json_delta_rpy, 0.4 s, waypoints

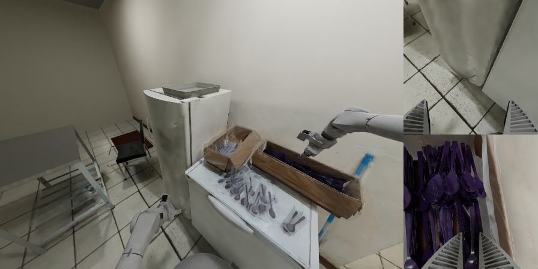R 610 -621 144, 31 -5 -95, 52 -83 22, 22. L 445 224 -177, 50 0 -87, 0 -100 0, 119. Base. Camera 58 25 663, 86 -1 -52, 0 -100 1

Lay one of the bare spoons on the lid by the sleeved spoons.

{"right": {"position": {"x": 11.0, "y": -7.3, "z": -51.7}, "rotation": {"roll": -1.4, "pitch": -1.7, "yaw": 0.8}, "grip": 0.20}, "left": {"position": {"x": 0.1, "y": 0.0, "z": 0.2}}}
